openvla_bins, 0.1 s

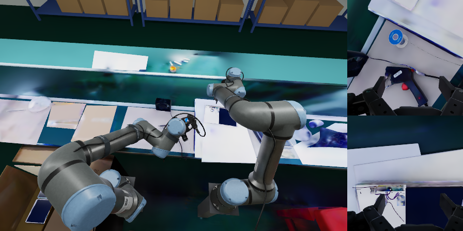R 371 -89 1291, -2 57 82, 99 14 -8, 88. L 47 86 1036, 12 13 98, 45 88 -17, 87. Camera 1079, 2 -57 -82

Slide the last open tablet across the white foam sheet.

129 127 133 128 128 128 255 128 128 128 128 128 128 255
